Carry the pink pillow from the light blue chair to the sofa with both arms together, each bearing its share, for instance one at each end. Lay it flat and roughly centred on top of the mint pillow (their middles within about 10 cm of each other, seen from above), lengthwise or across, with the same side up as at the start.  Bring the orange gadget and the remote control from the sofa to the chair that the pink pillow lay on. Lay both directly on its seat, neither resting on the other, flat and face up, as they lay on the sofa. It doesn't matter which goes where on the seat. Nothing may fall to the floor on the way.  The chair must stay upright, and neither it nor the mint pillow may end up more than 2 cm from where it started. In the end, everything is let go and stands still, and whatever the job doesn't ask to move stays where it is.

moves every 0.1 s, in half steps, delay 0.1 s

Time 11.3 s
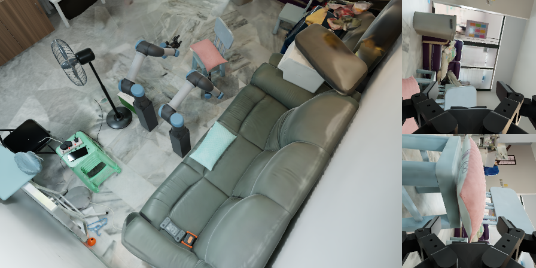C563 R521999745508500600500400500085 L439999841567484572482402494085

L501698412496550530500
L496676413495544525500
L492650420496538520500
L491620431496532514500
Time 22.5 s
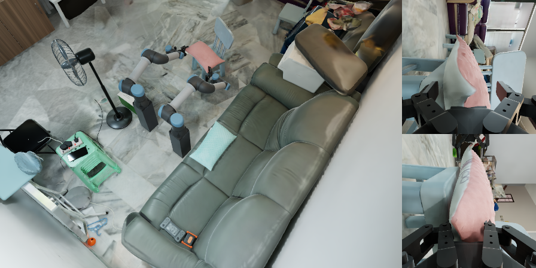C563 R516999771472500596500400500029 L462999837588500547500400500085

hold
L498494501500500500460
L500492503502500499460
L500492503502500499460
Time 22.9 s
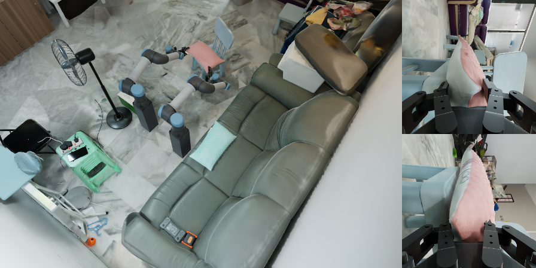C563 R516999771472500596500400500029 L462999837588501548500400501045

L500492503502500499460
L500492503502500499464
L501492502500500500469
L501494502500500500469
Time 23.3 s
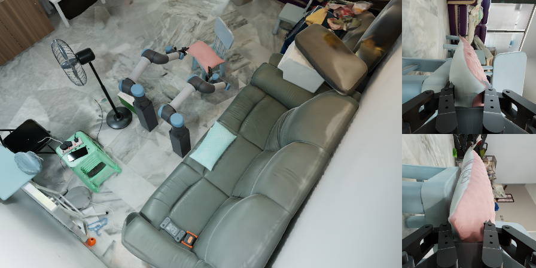C563 R516999770472500596500400500029 L462999837588500548500400501031

L501494502500500500470
hold
hold
hold
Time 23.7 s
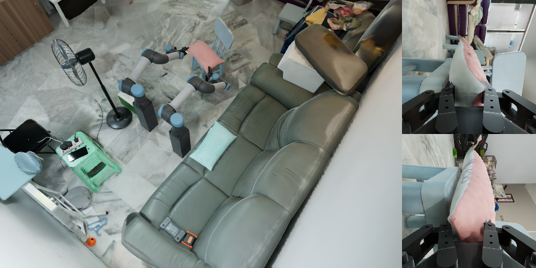C563 R516999770472500596500400500029 L462999837588500548500400501030

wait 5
R500474500 L500476500
R500450500 L500450500
R501424502 L500428500
R501406502 L500412500
R501420502 L500428500
R501440502 L499448498
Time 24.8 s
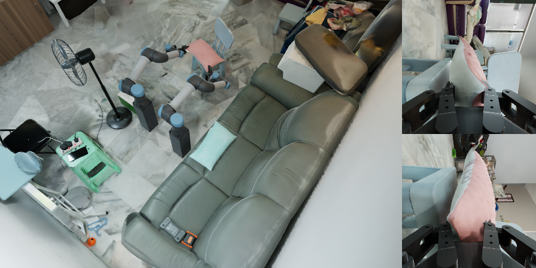C563 R516999770472500596500400501029 L462999837588500548500400501030

R501462502 L499470498
R501476502 L497486500
R501484502 L497494500
R503488503
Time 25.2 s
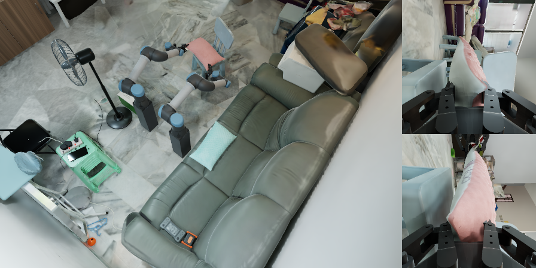C563 R516999770472500596500400501030 L462999837588500548500400500030

R503490503
R503490503
R503490503
R503490503
R503490503
R503490503
R490472488 L487484485
R476454473 L475468471
R456426446 L452440444
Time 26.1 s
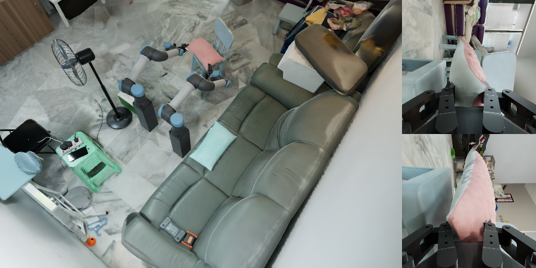C563 R515999769472501596500400501030 L461999837588500548500400500030

R436402423 L435416422
R428386401 L428400401500502500490
R426376384502504499490 L429390387
R443402407 L447416408
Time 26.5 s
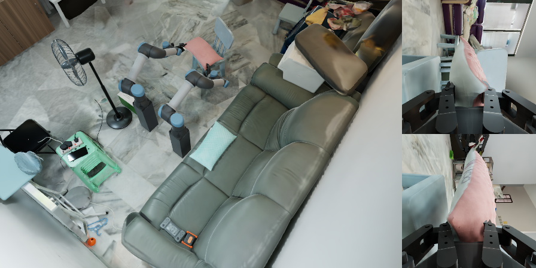C563 R508999760472501596500400501030 L454999827588500547500400500029

R463426421 L466438424
R479448439 L484460442500504500490
R491462447 L495474451
R498468452502504499490 L503480458
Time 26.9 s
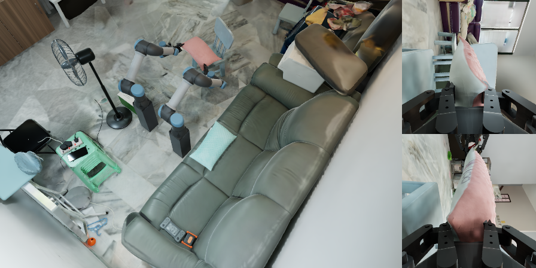C563 R503999751473501596500400501030 L450999819589499546499400500030

R502472453 L507482459498504501490
R502472453 L510482460
R503474455500504500490 L510484460498504501490
R503474455 L510484460
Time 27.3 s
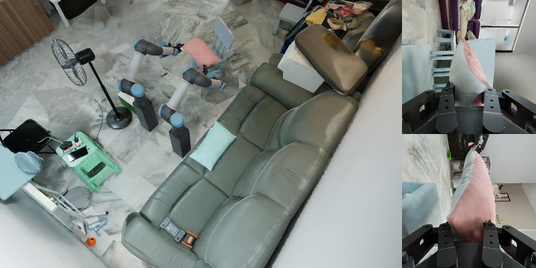C563 R502999746474500597500400500030 L450999815589500545499400500030

R505476454500506500490 L513484460500504500490
R506476452 L516486460
R508478451502506499490 L517486459500506500490
R509478452 L520486459
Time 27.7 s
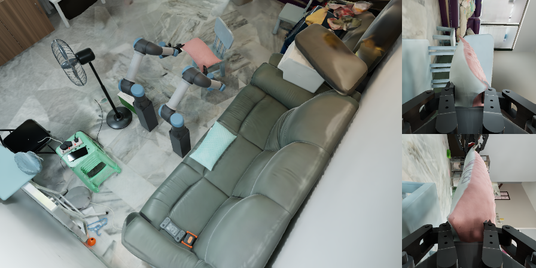C563 R502999741476501597500400501030 L451999810590500544499400500030

R511478451502506499490 L520486459
R511480451 L520488459501506502490
R511480451 L520488459
R511480451500506500490 L520488459
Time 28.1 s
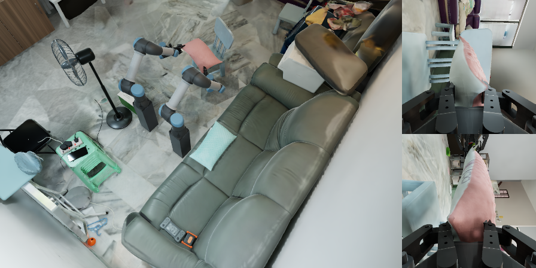C563 R503999735478500598500400501030 L453999806591500542499400500030

R512480453 L521488460500506500490
R512480453500506500490 L521488460
R512480453502506499490 L524488461
R512482453502506499490 L524490461500506500490
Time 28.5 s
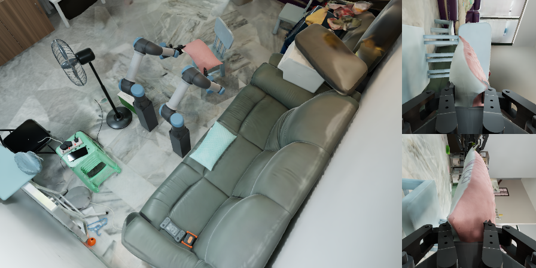C563 R504999730480501598500400501030 L456999801592500540499400500030

R513482451502506499490 L526490459
R513482451 L526490459498506501490
R513482451500506500490 L526490459
R513482451 L526490459498506501490
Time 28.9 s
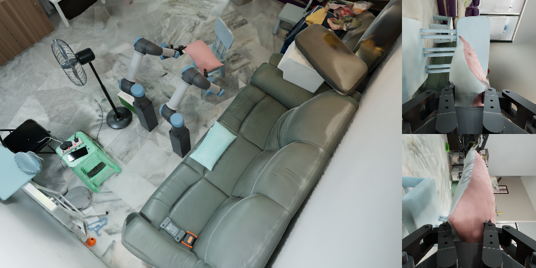C563 R505999724482500598500400500030 L459999796593499538499400500030

R513484451500506500490 L526490459
R513484451500506500490 L526492459500506500490
R513484451502506499490 L527492458
R513484451502506499490 L527492458500506500490
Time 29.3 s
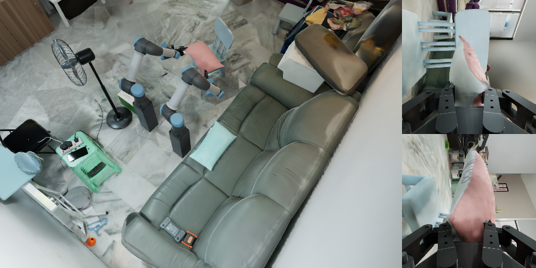C563 R506999719484501599500400501030 L461999792593500536499400500030

R513484451502506499490 L528492460
R513484451500506500490 L528492460500506500490
R513484451500506500490 L528492460
R513484451500506500490 L528492460498506501490
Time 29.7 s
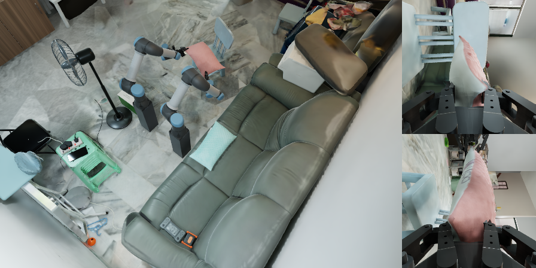C563 R508999713486500599500400500030 L464999787594499534499400500030

R513484451500506500490 L528492460
R515486450500506500490 L530492458500506503490
R515486450502506499490 L530492458
R515486450502506499490 L530492458501506502490
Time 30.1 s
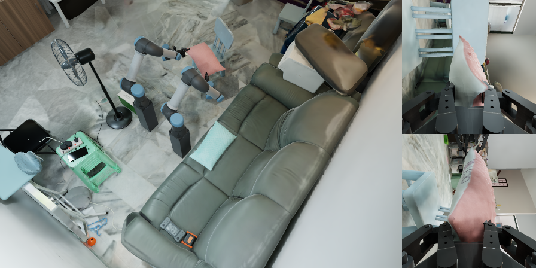C563 R509999708489501599500400501030 L467999783595499532499400500030

R515486450502506499490 L530492458
R513486451502506499490 L530492458500506500490
R515486453 L530492458
R515486453500506500490 L530494461500506500490
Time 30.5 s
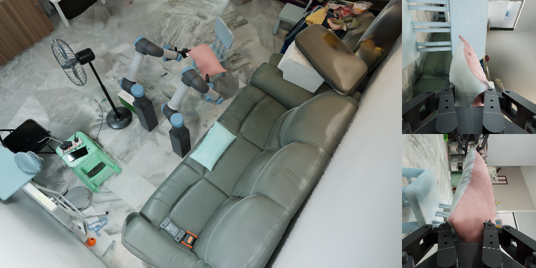C563 R511999702491500600500400500030 L470999778596499529500400500030

R515486453 L531494460
R515486453500506500490 L531494460498506501490
R513486451500506500490 L531494460
R513486451500506500490 L533494458498506501490
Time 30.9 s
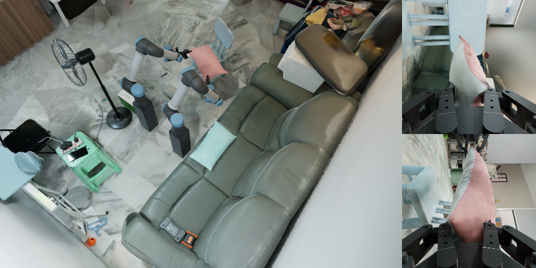C563 R513999696494500600500400500030 L474999773596499527499400500030

R515486450502506499490 L533494458
R515486450502506499490 L533494458500506500490
R515486453502506499490 L533494458
R515488453502506499490 L531494460500506500490
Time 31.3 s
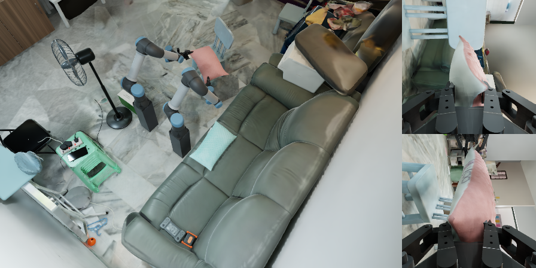C563 R514999691496500600500400500030 L477999769597499525499400500030

R515488453500506500490 L531494460
R515488453500506500490 L531496460498506501490
R515488453500506500490 L533496458498506501490
R515488453500506500490 L533496458498506501490
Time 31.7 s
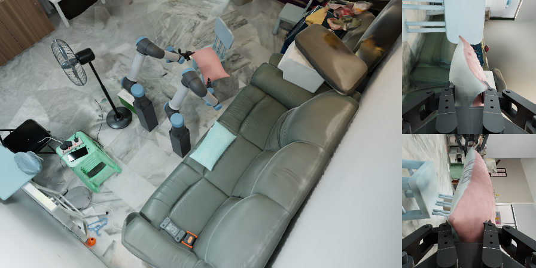C563 R516999685498500600500400500030 L481999764597499523499400500030

R515488453500506500490 L533494458498506501490
R515488453500506500490 L533494458498506501490
R515488453500506500490 L533494458498506501490
R515488453502506499490 L533496458500506500490
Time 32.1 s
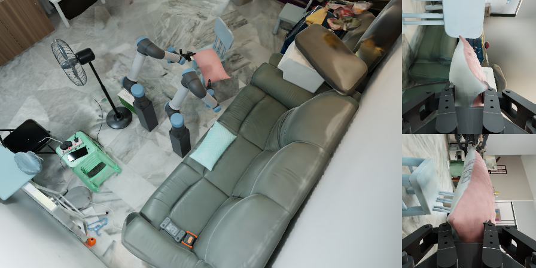C563 R517999680501500600500400500030 L485999760598499520499400500030

R515488453502506499490 L533496458500506500490
R515488453502506499490 L533496458
R515488453500506500490 L533496458498506501490
R516488454500506500490 L533496458
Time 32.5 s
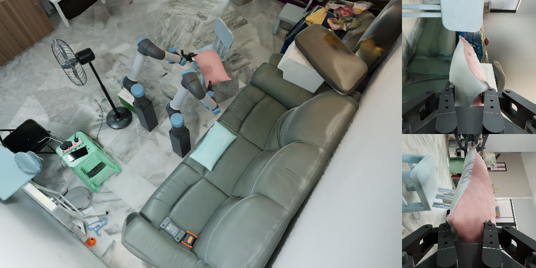C563 R519999675503500600500400500030 L488999755598499518499400500030

R516488454500506500490 L533496458498506501490
R516490454500506500490 L533496458498506501490
R516490454500506500490 L533496458498506501490
R516490454500506500490 L533496458500506503490
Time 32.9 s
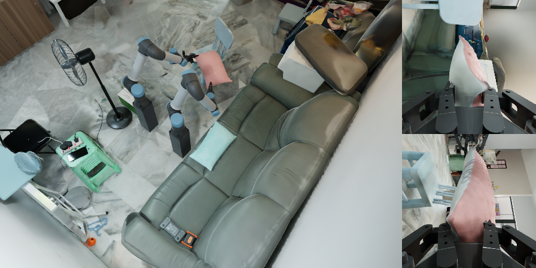C563 R521999669506500600500400500030 L492999750599499515499400500030

R515490456500506500490 L533496458500506503490
R515490456500506500490 L533496458500506503490
R515490456500506497490 L533498458500506500490
R515490456500506497490 L534498460
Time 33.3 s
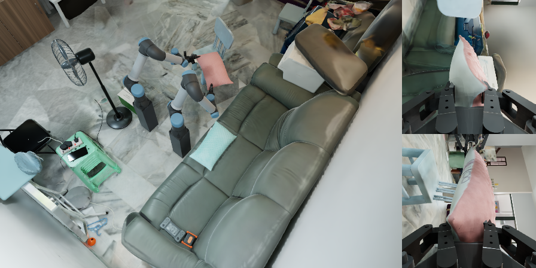C563 R523999664508500600500400500030 L496999746599499513499400500030

R515490456500506497490 L536498459500506500490
R516490454500506500490 L536498459500506500490
R515490456500506500490 L534496457498506501490
R515490456500506500490 L533496458498506501490
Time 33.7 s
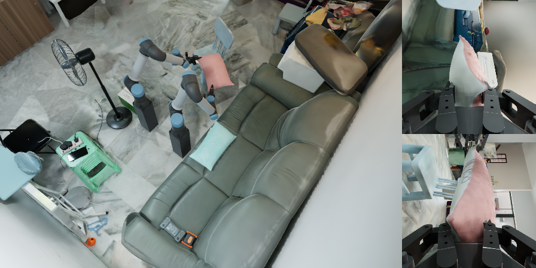C563 R525999659511500599500400500030 L500999741599499511499400500030

R513490454500506500490 L533496458498506501490
R513490454500506500490 L533496458498506501490
R515490456500506500490 L534496457500506503490
R515490456500506500490 L536496459501506502490
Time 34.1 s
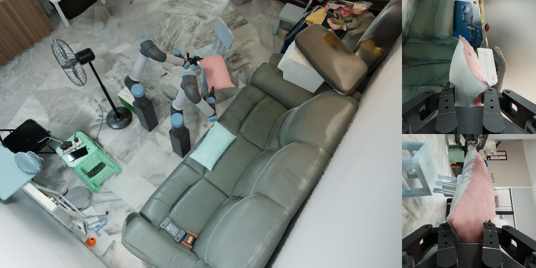C563 R526999654513500599500400500030 L503999737600499508499400500030

R515490456500506500490 L536496459501506502490
R515490456500506500490 L536496459500506500490
R515490456502506499490 L536496459500506500490
R513490457502506499490 L536496459500506500490
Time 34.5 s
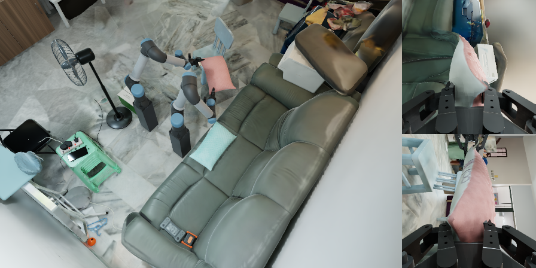C563 R528999649515500599500400500030 L507999732600499506499400500030

R513490457500506500490 L536496459498506501490
R512490455500506500490 L536496459498506501490
R512492455500506500490 L534496457498506501490
R512492455500506500490 L534496457500506503490
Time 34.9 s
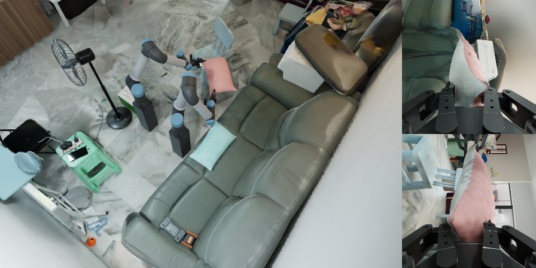C563 R530999643518500598500400500030 L511999727600499503499400500030

R512492455500506500490 L534496457501506502490
R512492455499506498490 L534496457501506502490
R512490455499506498490 L534496457500506500490
R513490457499506498490 L533496458500506500490
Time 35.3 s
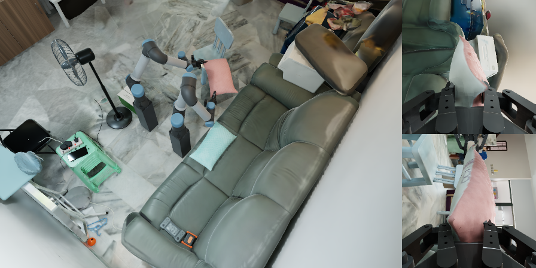C563 R531999638520500598500400500030 L514999723600499501499400500030

R510490457500506500490 L533494458500506500490
R510490457500506500490 L533494458500506500490
R510492457500506500490 L534494457500506500490
R510492457500506500490 L534494457500506500490
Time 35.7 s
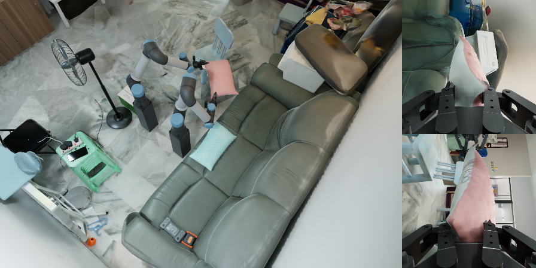C563 R533999633523500597500400500030 L518999717600499498499400500030

R510492457500506500490 L534494457500506503490
R510492457500506500490 L534494457500506503490
R510492457500506500490 L534494457500506503490
R510492457500506500490 L534494457500506500490
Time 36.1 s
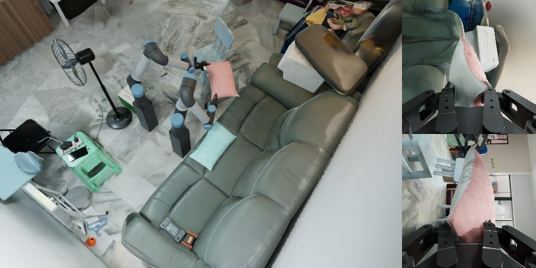C563 R534999628525500597500400500030 L521999713600499496499400500030

R509492455502506499490 L533496456500506500490
R507492457500506500490 L533496456500506500490
R507492457500506500490 L533496456500506500490
R507492457500506500490 L531496457500506500490
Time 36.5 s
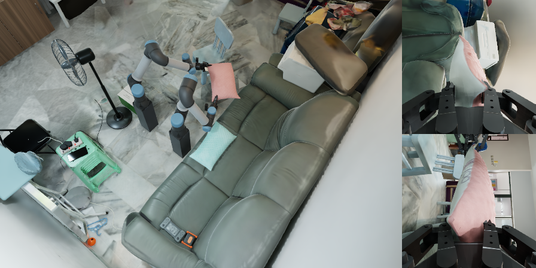C563 R536999623528500596500400500030 L525999708600499493499400500030

R507492457500506500490 L531496457500506500490
R507492457500506500490 L531496457500506500490
R507492457500506500490 L533496456500506503490
R507492457500506500490 L533496456500506503490
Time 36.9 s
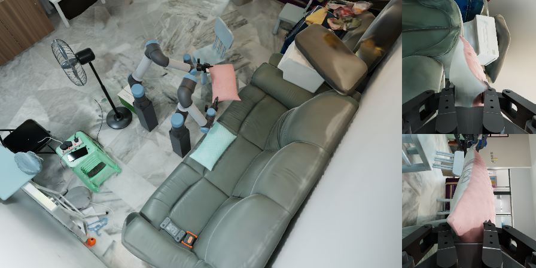C563 R537999618530500595500400500030 L528999704600499491499400500030

R507492457500506500490 L533496456500506503490
R507492457499506498490 L530498455500508500490
R506492458499506498490 L530498455500508500490
R506492458499506498490 L530498455500508500490
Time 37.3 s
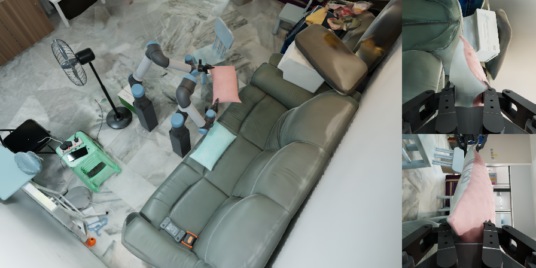C563 R538999613533500595500400500030 L532999699599499488499400500030

R506494458500506500490 L530500455500506500490
R506494455500508500490 L532500454500506503490
R506494455500508500490 L530500453500506503490
R506494455500508500490 L530500453500506503490
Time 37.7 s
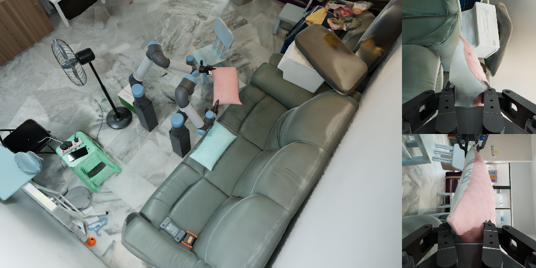C563 R539999608535500594500400500030 L535999694599499485499400500030

R505494456500506500490 L530502453498506501490
R505494456500506500490 L529502454500508500490
R505494456500506500490 L529502454500508500490
R505494456500506500490 L530502453500508500490
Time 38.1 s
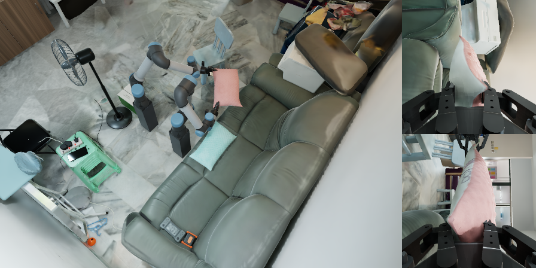C563 R540999602538500592500400500030 L538999688598499482499400500030

R505494456500506500490 L530502453501508502490
R505492456500506500490 L530502453500506503490
R505492456500508500490 L529502451500506503490
R503492458500508500490 L528502452500506503490
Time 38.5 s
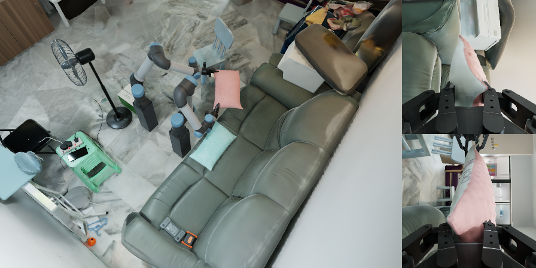C563 R540999597540500592500400500030 L541999684598499480499400500030

R502494456499508498490 L528504452498506501490
R502494456499506498490 L528504452500508500490
R500494457499506498490 L526504451500508500490
R500494457500506500490 L526504451501508502490
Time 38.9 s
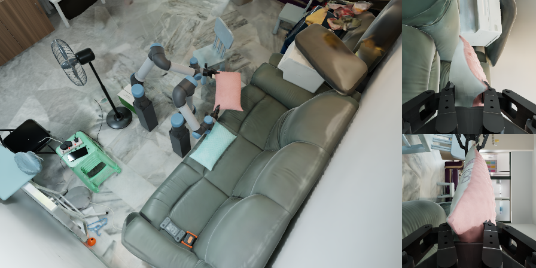C563 R541999592543500590500400500030 L544999678597499477499400500030

R499494456500506500490 L526504451500508503490
R499494456500506500490 L526504451500508503490
R499496456500506500490 L526504451500508503490
R499496456500506500490 L526506451501508502490
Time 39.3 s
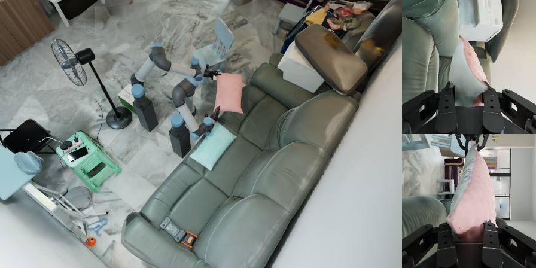C563 R541999586546500589500400500030 L547999672597499474499400500030

R499496456500508500490 L525506449500506500490
R499496456500508500490 L525506449500506500490
R499494456500508500490 L523506451500506500490
R497494457500508500490 L522504449501508502490
